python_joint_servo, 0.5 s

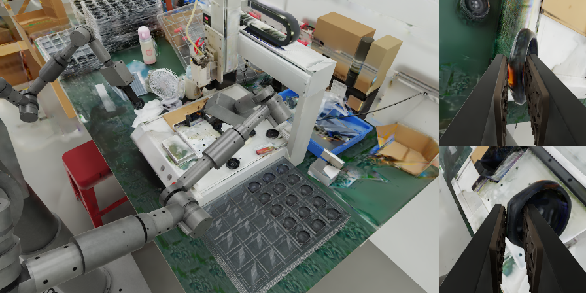R joints 160 -93 -69 -38 45 102 -28, 616 -80 292, -12 64 -76, 68 -51 -53, 11. L joints 62 104 -94 -108 -29 104 -46, 464 282 227, 24 -42 -88, 20 -86 47, 10. Camera 176 -721 1007, 40 55 -74, 81 -59 0
right.servo_j([2.797, -1.621, -1.197, -0.657, 0.783, 1.775, -0.491])
right.gripper.move(0.011)
left.servo_j([1.087, 1.820, -1.637, -1.890, -0.511, 1.823, -0.802])
left.gripper.move(0.010)

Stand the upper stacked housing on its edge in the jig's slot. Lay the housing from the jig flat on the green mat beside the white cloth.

right.servo_j([2.797, -1.637, -1.165, -0.634, 0.795, 1.749, -0.416])
right.gripper.move(0.007)
left.servo_j([1.179, 1.835, -1.692, -1.905, -0.548, 1.764, -0.735])
left.gripper.move(0.005)
